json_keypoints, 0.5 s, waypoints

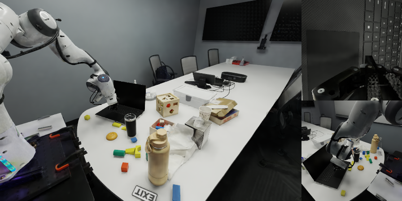R 552 329 54, 28 35 -89, 83 38 41, 0. Camera 186 -574 585, 57 69 -44, 77 -64 -1
{"arm": {"points": [518.4, 286.4, 161.6, 543.6, 324.9, 50.3, 560.2, 332.5, 58.5]}}

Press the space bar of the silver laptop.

{"arm": {"points": [536.0, 285.0, 151.2, 564.0, 324.8, 41.0, 580.6, 332.0, 49.6]}}
